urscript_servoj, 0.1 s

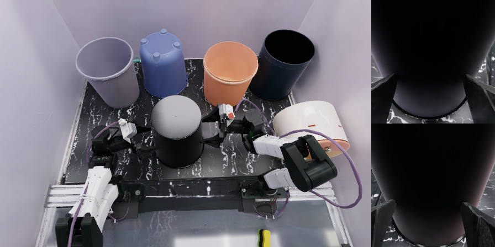R joints 23 80 19 61 -65 2, 214 -51 166, 5 100 0, 100 -5 -1, 88. L joints 1 40 12 15 71 10, 186 153 164, 32 -94 -7, -94 -33 4, 88. Camera -160 20 937, 47 0 -88, -2 -100 -1
servoj([0.4001, 1.3895, 0.3399, 1.0568, -1.1272, 0.0324]) # right
rq_move(0) # right
servoj([0.0146, 0.6980, 0.2050, 0.2541, 1.2476, 0.1676]) # left
rq_move(1) # left

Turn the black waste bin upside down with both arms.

servoj([0.4040, 1.4558, 0.3315, 1.1490, -1.1417, 0.0354]) # right
rq_move(2) # right
servoj([0.0099, 0.7438, 0.1901, 0.3415, 1.2880, 0.1870]) # left
rq_move(4) # left
